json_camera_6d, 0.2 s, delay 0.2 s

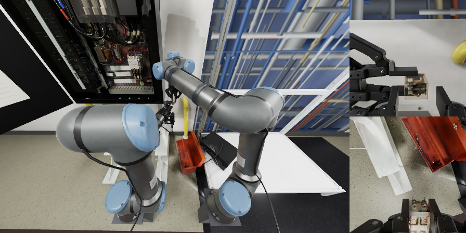R -7 -126 775, 1 77 64, 94 22 -28, 22. L -27 -91 747, 40 -59 70, 0 77 64, 42. Camera 1362, 0 -76 -64
{"right": {"position": [-0.007, -0.126, 0.775], "rotation": [0.354, -0.604, 0.714, 0.935, 0.222, -0.276], "gripper": 0.022}, "left": {"position": [-0.027, -0.091, 0.747], "rotation": [0.918, 0.251, -0.308, 0.004, 0.769, 0.639], "gripper": 0.042}}

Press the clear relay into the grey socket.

{"right": {"position": [-0.007, -0.126, 0.775], "rotation": [0.355, -0.604, 0.713, 0.935, 0.224, -0.276], "gripper": 0.010}, "left": {"position": [-0.024, -0.097, 0.753], "rotation": [0.917, 0.252, -0.309, 0.004, 0.769, 0.639], "gripper": 0.042}}
